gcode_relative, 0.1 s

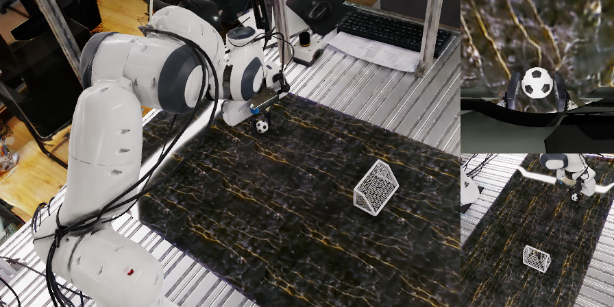R 603 166 22, 0 0 -100, 95 -31 0, 35. Camera -68 -525 1001, 41 53 -74, 63 -75 -19

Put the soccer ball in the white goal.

G91 G1 X-0.1 Y-0.7 Z6.8 A0.0 B0.0 C0.0 S30.7
